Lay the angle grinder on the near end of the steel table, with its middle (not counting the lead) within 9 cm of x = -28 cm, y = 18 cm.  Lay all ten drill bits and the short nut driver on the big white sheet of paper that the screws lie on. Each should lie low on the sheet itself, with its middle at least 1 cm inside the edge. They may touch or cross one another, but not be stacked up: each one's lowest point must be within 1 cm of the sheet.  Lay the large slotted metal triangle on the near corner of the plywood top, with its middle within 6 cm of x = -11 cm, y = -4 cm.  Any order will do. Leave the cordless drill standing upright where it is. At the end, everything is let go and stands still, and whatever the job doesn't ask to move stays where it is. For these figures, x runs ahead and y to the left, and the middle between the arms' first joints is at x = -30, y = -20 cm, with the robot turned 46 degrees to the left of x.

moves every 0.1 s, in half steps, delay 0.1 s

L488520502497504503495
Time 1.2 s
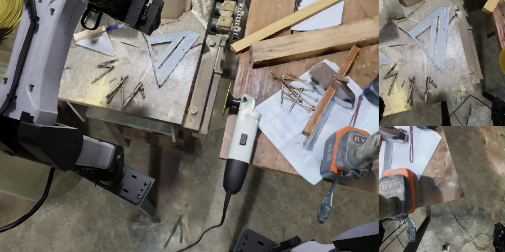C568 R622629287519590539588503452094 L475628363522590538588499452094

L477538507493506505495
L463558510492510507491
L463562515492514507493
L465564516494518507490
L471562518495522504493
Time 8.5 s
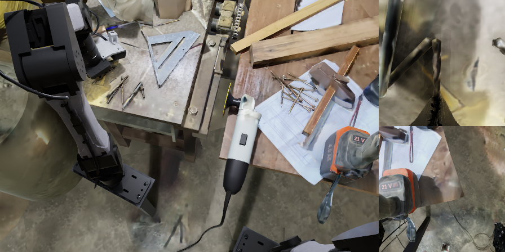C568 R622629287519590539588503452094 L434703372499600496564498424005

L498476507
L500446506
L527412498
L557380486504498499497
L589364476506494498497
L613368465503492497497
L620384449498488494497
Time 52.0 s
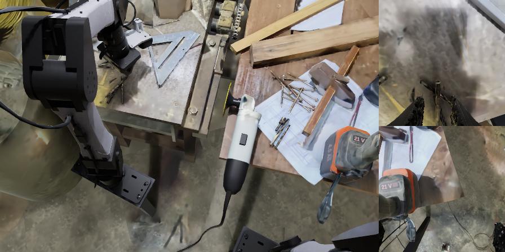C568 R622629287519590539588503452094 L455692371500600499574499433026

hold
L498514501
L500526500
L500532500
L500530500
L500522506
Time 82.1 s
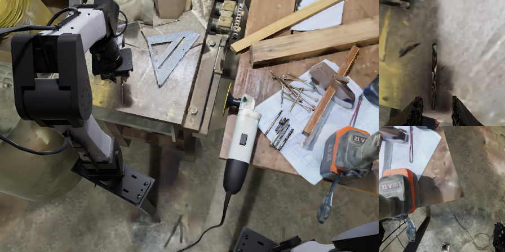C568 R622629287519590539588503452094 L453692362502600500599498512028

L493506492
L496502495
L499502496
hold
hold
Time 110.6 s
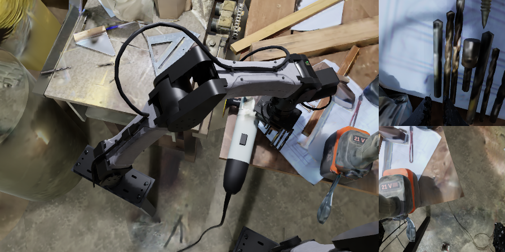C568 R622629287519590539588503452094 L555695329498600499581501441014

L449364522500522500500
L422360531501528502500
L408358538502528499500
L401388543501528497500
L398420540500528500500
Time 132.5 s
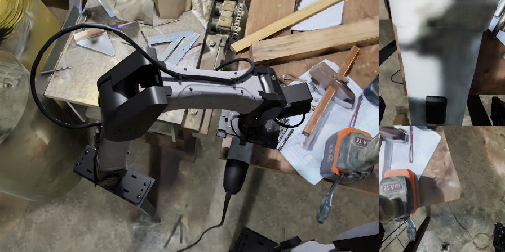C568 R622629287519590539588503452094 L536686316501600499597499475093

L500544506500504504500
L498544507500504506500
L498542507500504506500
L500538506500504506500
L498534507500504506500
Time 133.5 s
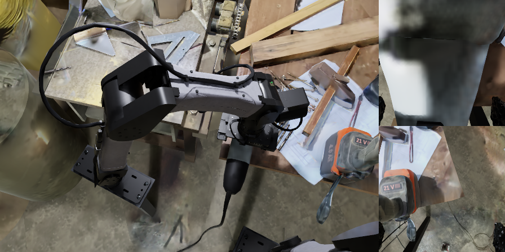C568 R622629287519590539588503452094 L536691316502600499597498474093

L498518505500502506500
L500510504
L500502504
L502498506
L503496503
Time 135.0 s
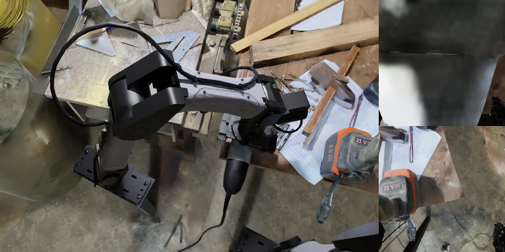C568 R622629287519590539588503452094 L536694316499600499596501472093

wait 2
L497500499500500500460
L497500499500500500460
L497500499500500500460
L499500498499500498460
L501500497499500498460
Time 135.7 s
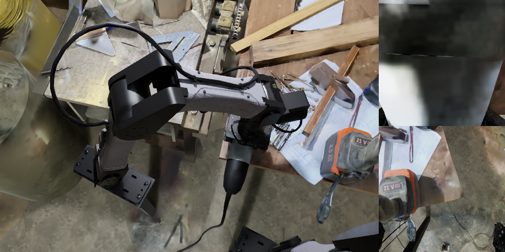C568 R622629287519590539588503452094 L536694316498600500596501472060

L499500498499500498460
L499470498
L497438499
L478420511499494498490
L457404523499486498490
L442404540500476496490
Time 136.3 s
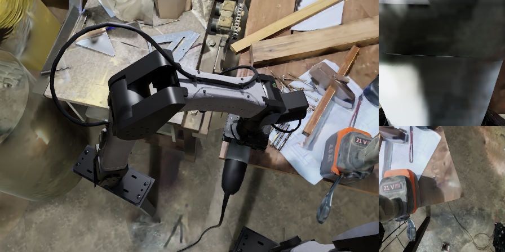C568 R622629287519590539588503452094 L534694316495600499596504473060

L433406548503468490490
L426410546505464485490
L416420539504464488490
L419430536505464490490
L422436537505464490490
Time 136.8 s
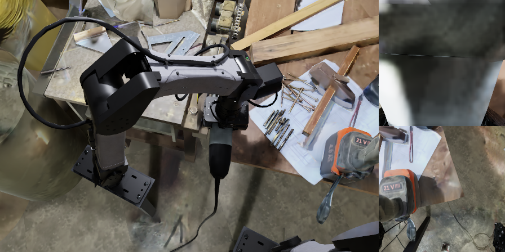C568 R622629287519590539588503452094 L520689326494600497600506494060

L425438538506464489490
L425440540506464489490
L427440539506464489490
L427444539506466489490
L427446537507466491490
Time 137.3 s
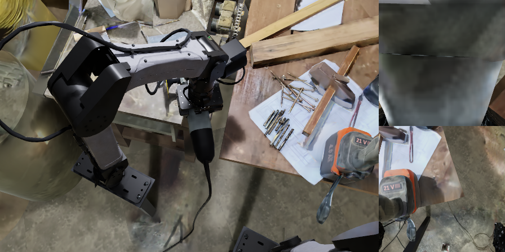C568 R622629287519590539588503452094 L505688336495600496598506519060

L426448535507466491490
L426450535508468493490
L426452535508468493490
L426452535508470493490
L426452535509472495490
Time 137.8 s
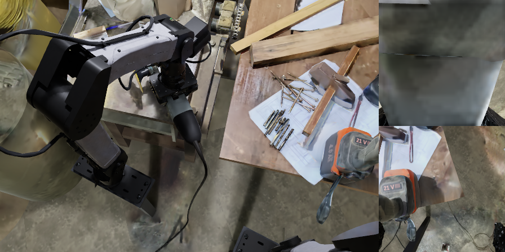C568 R622629287519590539588503452094 L490687345497600495589505545060

L426452535509472495490
L428454535509474495490
L433470531509478495490
L444482528509482496490
L466484518509492496490
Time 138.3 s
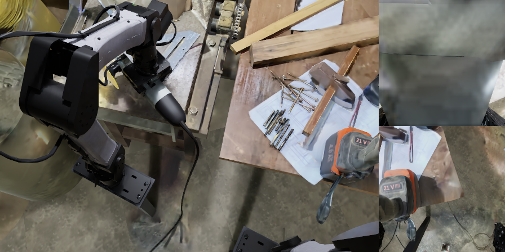C568 R622629287519590539588503452094 L474687353498600494576505565060

L486496514509500496490
L499504515511504496490
L506510515511504496490
L506510515511504496490
L506498515509504496490
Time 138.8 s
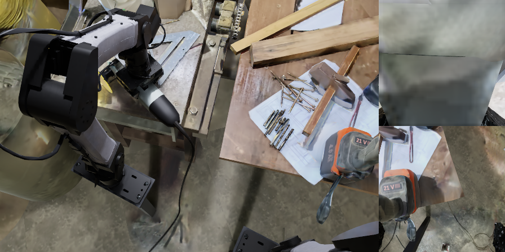C568 R622629287519590539588503452094 L470692353498600494574505567060

L507494517511504496490
L508496516510504494490
L508500516509504495490
L508496516509504495490
L508496516509504495490
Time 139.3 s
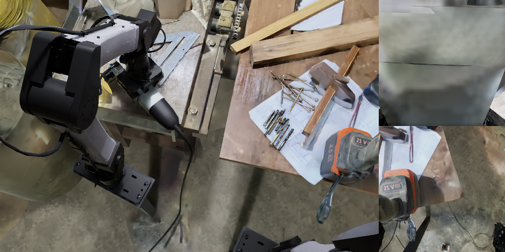C568 R622629287519590539588503452094 L470695353498600495574505567060

L510498515509504495490
L510502513509504495490
L510500513509504495490
L509500512509504495490
L509500512509504495490
L509500512509504495490
L509500512509504495490
L509500512509504495490
L509500512507504495490
L509500512507504495490
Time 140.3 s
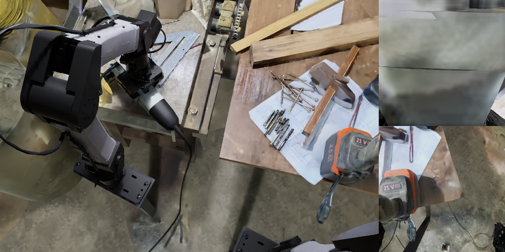C568 R622629287519590539588503452094 L470696354498600495574505567060

L507500512507502495490
L507500512507502495490
L507502512505502496490
L507502512505502496490
L507502512505502496490
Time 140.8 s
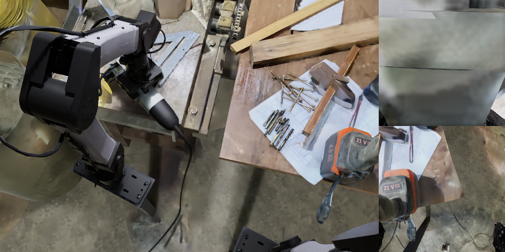C568 R622629287519590539588503452094 L470695353498600496574504567060

L507502512505502496536
L507502512505502496536
L505500509503502497529
L497500486493498503500
L491500476489498504500
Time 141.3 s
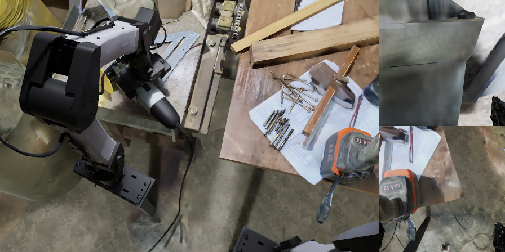C568 R622629287519590539588503452094 L472696359502600504576496565093

L491500476489496504500
L491470476489496504500
L491438476489496504500
L485404489493504503500
L477380502498512501500
L461400500496526501495
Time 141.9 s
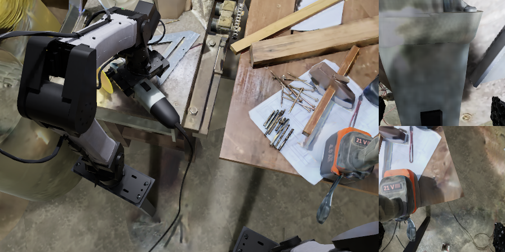C568 R622629287519590539588503452094 L471688358501600501576499565093

L451428491493540503495
L444452488489552504492
L442456495493558503494
L440458506496564501492
L439464509496566501494
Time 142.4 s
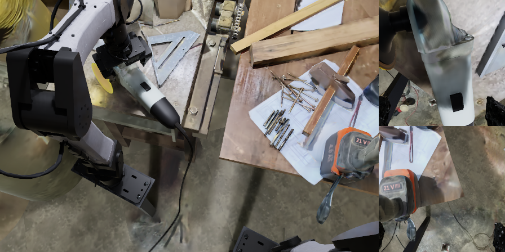C568 R622629287519590539588503452094 L460676360500600500588500547083

L438474511496568501492
L439482513496568501495
L437492516494570502492
L438496518494570502494
L437496520496570501492
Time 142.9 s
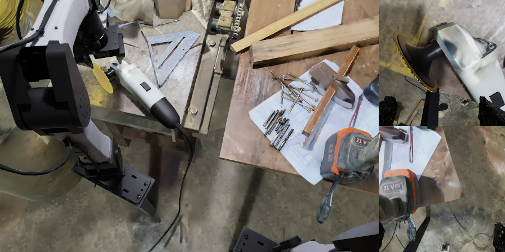C568 R622629287519590539588503452094 L446672364500600500599500514071

L435496521496570501495
L435496521496570501492
L435496521496570501494
L437502520496568500492
L437506520496568500495
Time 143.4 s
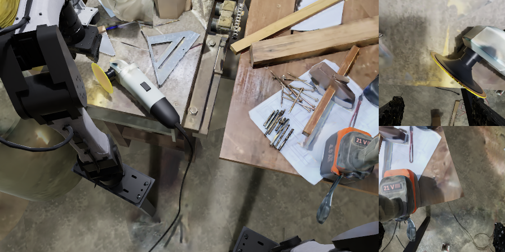C568 R622629287519590539588503452094 L432673369499600500597501476059

L439514520496568500492
L440518521497568499494
L440526523498568501492
L442530527500568500495
L443536531503568501492
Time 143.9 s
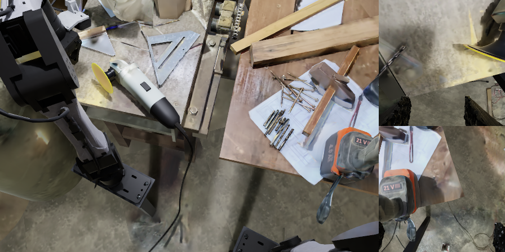C568 R622629287519590539588503452094 L419677371500600497582498443048

L443540535505566502494
L441542536505566502492
L444542537505564502495
L457530532505548502500
L462526530505544502495
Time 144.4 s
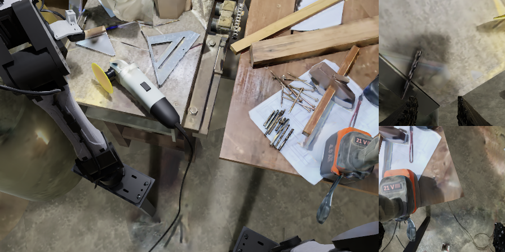C568 R622629287519590539588503452094 L409685375500600496556497417037

L465522526505540502495
L465522526503536503500
L469524521503530501500
L479516517503522501500
L481512516503518501495
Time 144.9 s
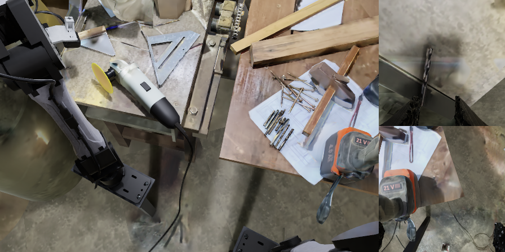C568 R622629287519590539588503452094 L404689377500600498538498407033

L481512518501518502500
L481516518501518502500
L481518516501518502500
L479518512501516502500
L481514512501512502500
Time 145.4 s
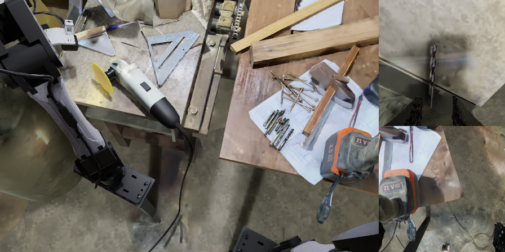C568 R622629287519590539588503452094 L402691379499600499528499404029

L485510512500508500500
L487506511
L491506510
L492506507
L494508507
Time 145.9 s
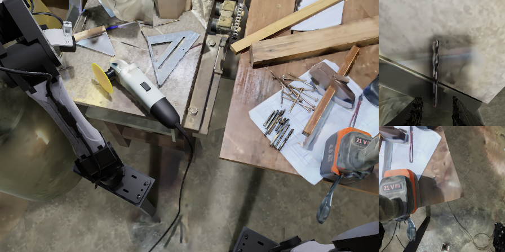C568 R622629287519590539588503452094 L400692379499600499524499403029

L496506506
L499504503
hold
hold
hold
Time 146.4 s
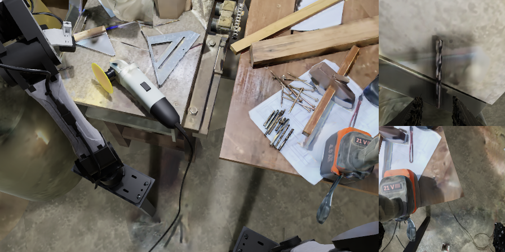C568 R622629287519590539588503452094 L400693380499600499524499403029

L510514503
L517528504
L521536505
L521542498
L521542498
L519538499
L519534499
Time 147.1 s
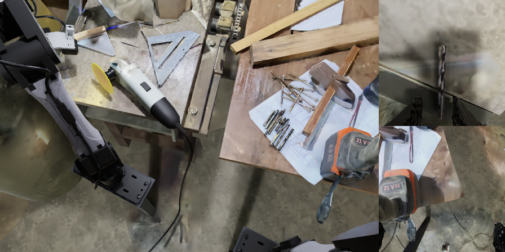C568 R622629287519590539588503452094 L400697381499600500523500403029

L518528497
L517528495
L517530495
L519530493
L519524493
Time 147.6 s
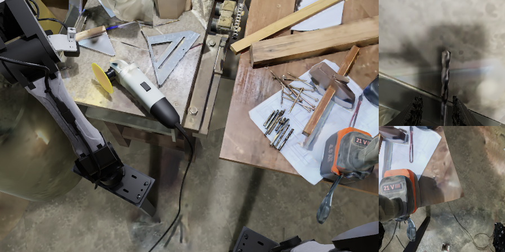C568 R622629287519590539588503452094 L400700382499600500523501403029

L519518493
L519514493
L519514493
L519514493
L515510494
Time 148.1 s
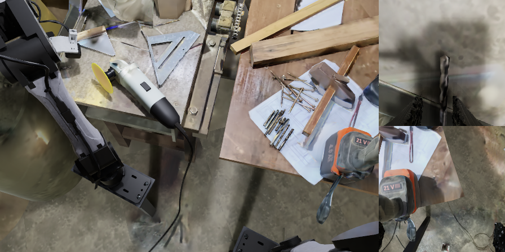C568 R622629287519590539588503452094 L401702381499600500524500403029

L507506497
L503504497
hold
hold
hold
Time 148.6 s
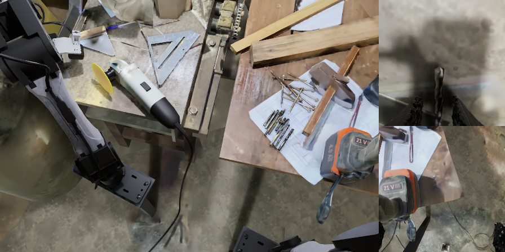C568 R622629287519590539588503452094 L402703381499600499524499403029

L500500500500502500472
L499500498500502500472
L502500495498502501490
L502500495498502501495
L502500495498502501495
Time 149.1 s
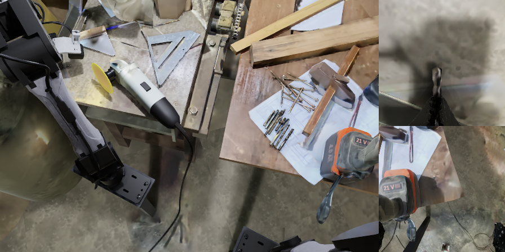C568 R622629287519590539588503452094 L402703381499600500524500403006

L502500495498500501495
L502470495
L502438495
L532406488498496501495
L559374486500492500495
L589356487505486502495
L606358480506482504495
L605384472503478501495
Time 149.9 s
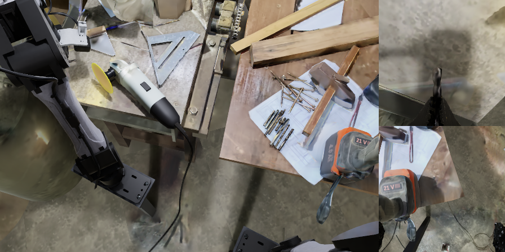C568 R622629287519590539588503452094 L412690380499600499525499403006

L598410460497476499495
L587434458495476498495
L581442460497476497495
L581450464499478498495
L581454466502478499495
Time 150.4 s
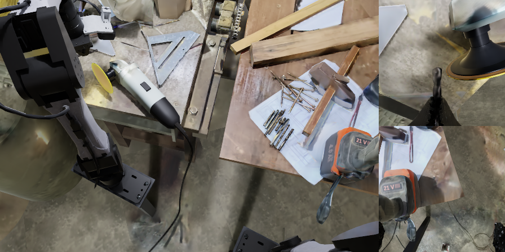C568 R622629287519590539588503452094 L432677376498600498533499406006

L582464468502478499495
L583470470502478499495
L581474471502478499495
L580474473504476500495
L580474473504476500495
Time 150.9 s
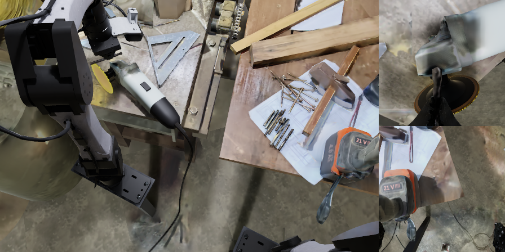C568 R622629287519590539588503452094 L450675371498600497539498408006

L579472476506476500495
L577474477506476500495
L577474477506476498495
L577474477506476498495
L577474477506476498495
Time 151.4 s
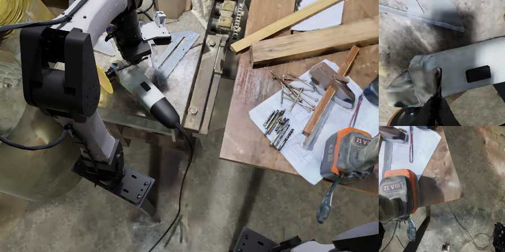C568 R622629287519590539588503452094 L467675367497600497546498411006

L579474478506476498495
L580474480506476498495
L581474481506476498495
L581474488506476498495
L583474493506476498495
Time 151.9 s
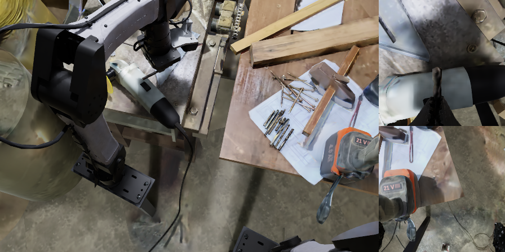C568 R622629287519590539588503452094 L484675361497600497552499415006

L584478495505476496495
L585480493503476497495
L584478491503476497495
L587478492503478497495
L586478490503478497495
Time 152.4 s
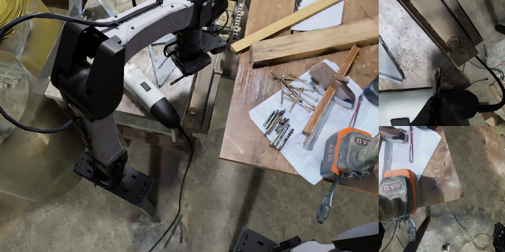C568 R622629287519590539588503452094 L501675358497600498559500419006

L586480490503478497495
L586480488503478497495
L586484488503478497495
L586488488503478497495
L586496488501478497495
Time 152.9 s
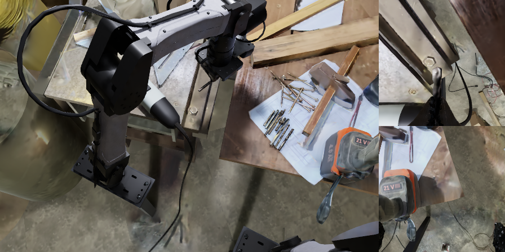C568 R622629287519590539588503452094 L519675354497600499565501424006

L584500489501478497495
L582506490501478497495
L582508490503480497495
L581510488503480497495
L584510489502482495495
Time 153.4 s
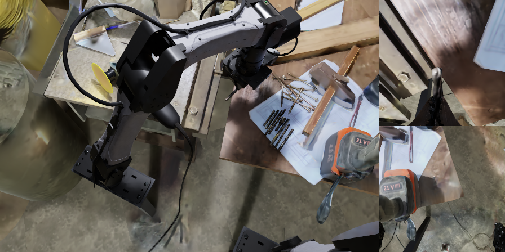C568 R622629287519590539588503452094 L536680350496600499572502430006

L584512489500482496495
L582512490501480497495
L577516489501482497495
L568516486499482498495
L548510490499486498495
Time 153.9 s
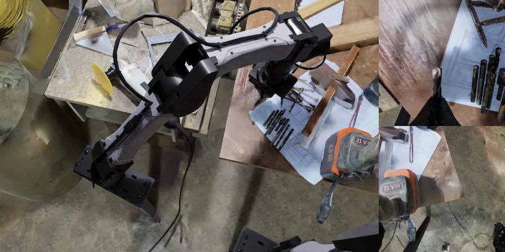C568 R622629287519590539588503452094 L552687347498600500577502436006

L531512497499488498495
L517514500499492498495
L514516503501494497495
L516516502500496496495
L516518502500496496495
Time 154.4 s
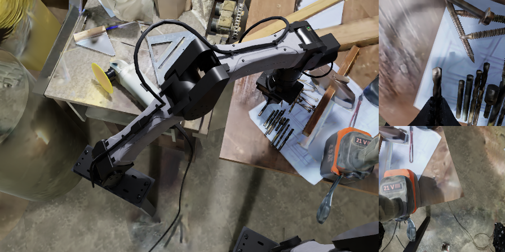C568 R622629287519590539588503452094 L556691346496600499580502439006

L516522502
L516522502
L516522502
L517522504502498495495
L517518504502498493495
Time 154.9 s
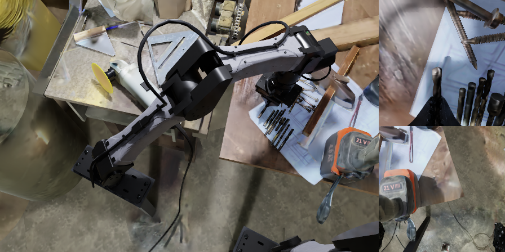C568 R622629287519590539588503452094 L556695345495600499580503440006

L515512505502498493495
L515506505502498493495
L517498506502498493495
L517496506502498493495
L516496507502498493495
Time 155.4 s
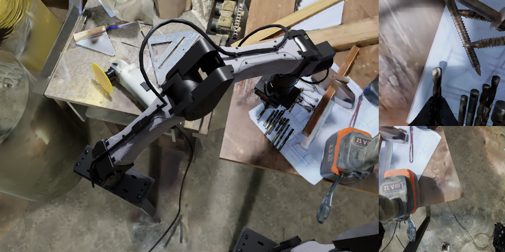C568 R622629287519590539588503452094 L556697345495600499580503440006

L515494505502500495495
L512494504
L510494503
L510496503
L507496502
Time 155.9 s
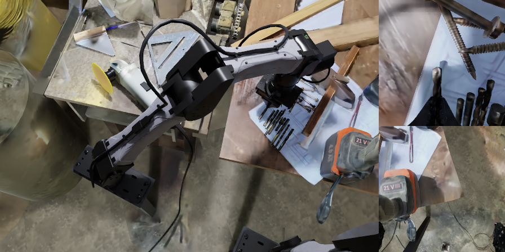C568 R622629287519590539588503452094 L558697346497600499580502440006

hold
hold
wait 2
L497500499500500500514
L497500499500500500506
hold
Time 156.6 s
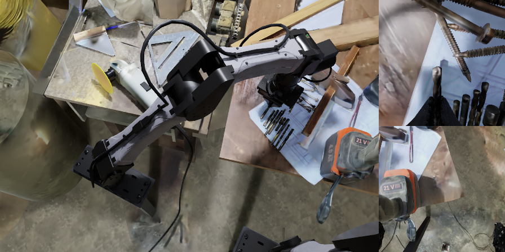C568 R622629287519590539588503452094 L559697346498600500580501440011

hold
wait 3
L494474500498498501500
L490446502
L466440513498492501507
L441442525496488501507
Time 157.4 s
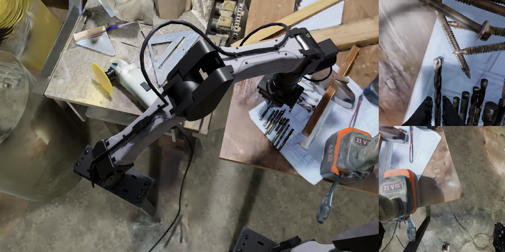C568 R622629287519590539588503452094 L559695346498600499580501440013

L417452535496484501511
L406454545496482501508
L412458549499482498511
L425462549500484494507
L427468544500486494510
